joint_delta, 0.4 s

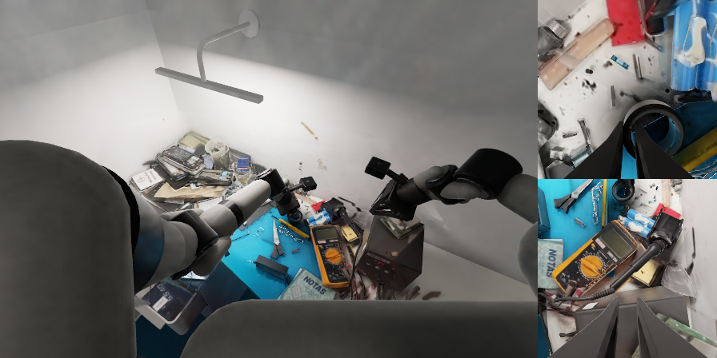R joints 6 73 3 -144 32 58 -37, 433 -204 202, 26 39 -88, 82 -57 -1, 16. L joints -24 3 -38 -62 -23 35 -48, 561 -17 25, 13 -39 -91, -95 -32 -1, 10. Torso joints 720. Base. Camera 65 61 680, 70 0 -71, 1 -100 0

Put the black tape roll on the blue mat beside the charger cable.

R500500500500500500500501 L496514492464509525493490 B500500500
